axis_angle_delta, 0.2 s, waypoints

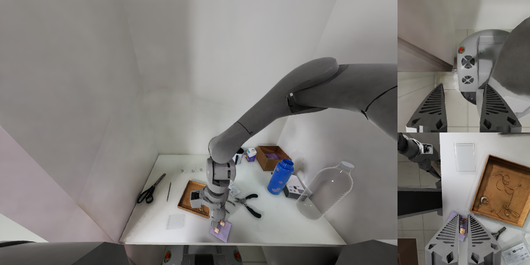R 136 -40 21, 0 0 -100, 100 -2 0, 23. L -53 224 -292, 18 0 -98, 0 -100 0, 119. Base. Camera -114 23 631, 87 0 -50, 0 -100 0

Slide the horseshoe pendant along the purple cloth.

right position: 0.2 0.1 -0.1; rotation: 0.61 -0.64 -0.46 0.1; gripper: 1.9
left position: 0.0 0.0 0.0; rotation: -0.08 0.75 -0.66 0.1
base: 0.0 0.0 0.0
